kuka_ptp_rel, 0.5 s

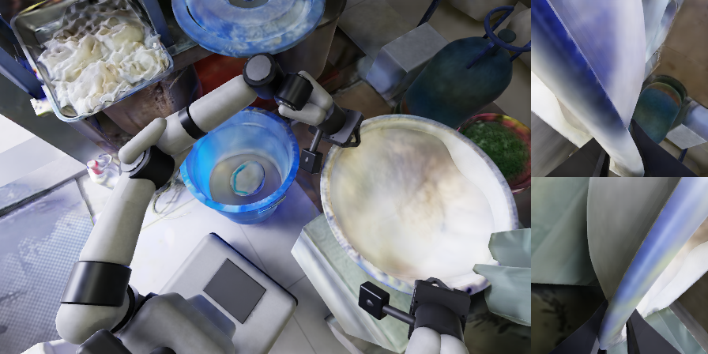R joints -147 82 -111 -107 2 -8 -59, 362 -308 823, 67 -13 -73, 69 48 54, 13. L joints -78 24 -34 -71 -22 -56 -63, 541 -55 794, 31 -60 -74, 15 80 -59, 15. Camera 216 -51 1324, 26 19 -95, 58 -81 0

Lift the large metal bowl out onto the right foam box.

R: PTP_REL {A1 -5.37, A2 4.11, A3 -2.92, A4 -3.66, A5 -2.60, A6 2.99, A7 -6.86}
R: GRIP(0.0)
L: PTP_REL {A1 2.73, A2 -6.15, A3 1.19, A4 3.00, A5 -2.69, A6 -2.87, A7 1.28}
L: GRIP(0.0)
